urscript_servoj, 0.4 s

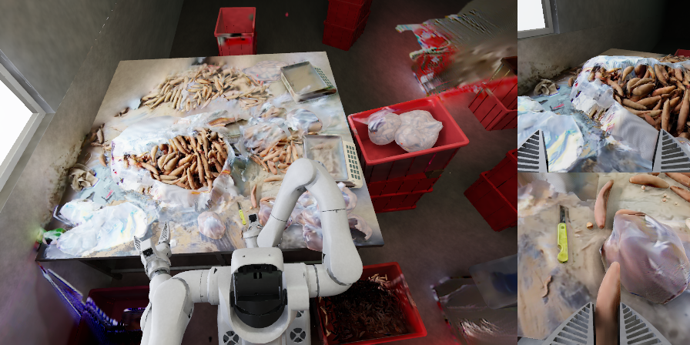R joints 63 3 -131 -145 167 51 -63, 327 -5 131, 46 -6 -88, 13 -98 14, 25. L joints 151 3 -34 -174 -44 4 25, 273 439 325, 84 40 -37, 44 -90 0, 119. Camera -169 -12 1364, 56 0 -83, -4 -100 -3
servoj([1.0980, 0.0536, -2.2903, -2.5264, 2.9169, 0.8928, -1.1019]) # right
rq_move(201) # right
servoj([2.6344, 0.0542, -0.5992, -3.0337, -0.7650, 0.0629, 0.4292]) # left
rq_move(2) # left

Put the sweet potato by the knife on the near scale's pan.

servoj([1.3293, -0.2707, -2.3791, -2.4971, 2.9180, 0.5073, -1.0021]) # right
rq_move(255) # right
